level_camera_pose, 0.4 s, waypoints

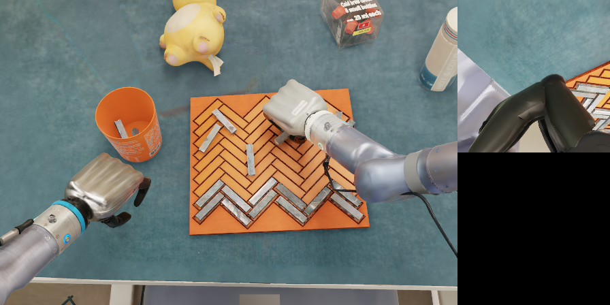R 58 847 451, -17 97 -19, -71 1 70, 11, tips -28 99 101, -50 116 127, -52 80 88, -62 79 67, -76 79 55. L -208 776 279, 28 94 -19, 56 0 83, 17, tips 16 97 108, 39 118 132, 41 76 89, 54 80 72, 68 78 57. Camera 862, -6 90 44, 100 6 0
R514712363483597481429501570011t500500500i500500500m500500500r500500500l500500500 L448694320528594481556500583017t500500500i500500500m500500500r500500500l500500500

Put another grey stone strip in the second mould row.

R519704351483597482429501570000 L448694320528594481556500583022t500500499i500499500
